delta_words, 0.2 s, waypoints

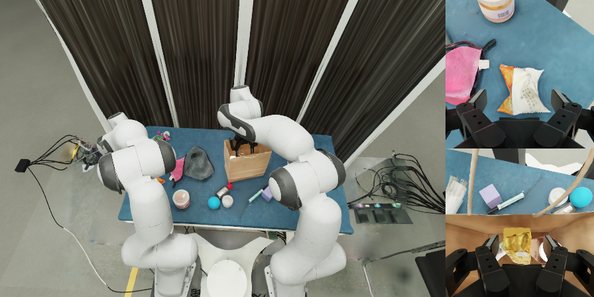R 116 1006 613, 12 90 -42, -98 4 -20, 60. L -381 1131 585, 28 90 -35, -78 0 -63, 85. Camera 1229, 1 85 53, 100 -1 0

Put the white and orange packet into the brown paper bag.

R right 6 up 73 away 15 tipnear 1 close 1 L open 1
